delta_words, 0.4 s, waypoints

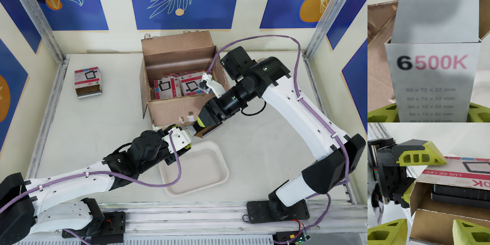R 56 663 394, -65 75 -14, 53 57 63, 34. L -5 749 389, 66 39 65, 55 35 -76, 37. Camera 942, -1 86 51, 100 1 0

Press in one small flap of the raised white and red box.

R left 26 down 19 near 7 tipaway 2 cw 1 tipleft 1 close 1 L right 0 close 11
